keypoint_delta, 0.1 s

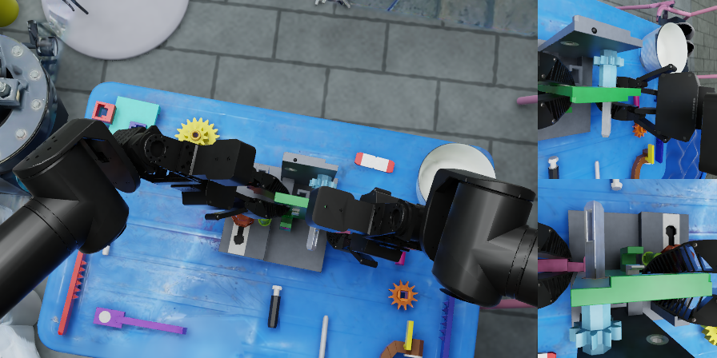R 102 1051 146, -37 93 10, 20 -3 98, 13. L 13 999 176, 72 67 -15, -20 -1 -98, 8. Camera 1089, 0 98 21, 100 0 0

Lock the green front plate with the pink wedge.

R497500501502500513496500487 L500500500502500508498500492
